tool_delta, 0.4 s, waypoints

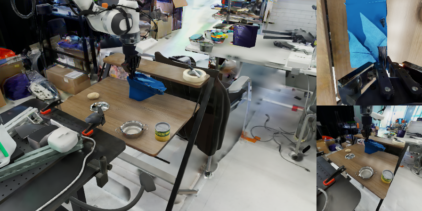R -127 539 1103, -1 100 -2, -46 -2 -89, 8. Camera 705, 0 54 84, 100 0 0

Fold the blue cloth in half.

R500528503503500499492
